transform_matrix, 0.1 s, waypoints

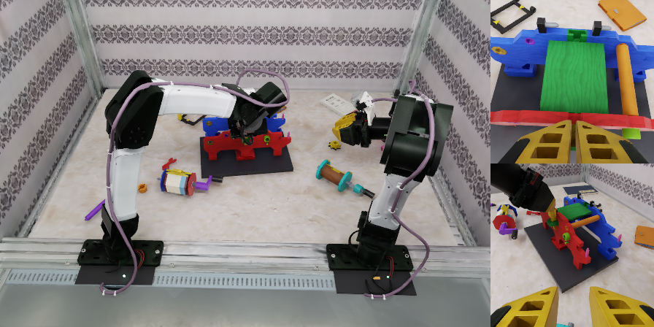R 276 -241 188, 40 87 -30, 91 -42 1, 21. L 333 5 143, 73 8 -68, 15 -99 4, 0. Camera -534 -14 820, 73 2 -69, 2 -100 0
right matrix: 0.115 0.908 0.402 0.276 0.275 -0.418 0.866 -0.241 0.955 0.011 -0.298 0.188; gripper: 0.021
left matrix: 0.672 0.145 0.726 0.333 0.130 -0.988 0.077 0.005 0.729 0.043 -0.683 0.143; gripper: 0.000

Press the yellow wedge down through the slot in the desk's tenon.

right matrix: 0.122 0.908 0.401 0.277 0.275 -0.420 0.865 -0.241 0.954 0.005 -0.301 0.189; gripper: 0.020
left matrix: 0.665 0.145 0.732 0.328 0.143 -0.988 0.065 0.001 0.733 0.062 -0.678 0.161
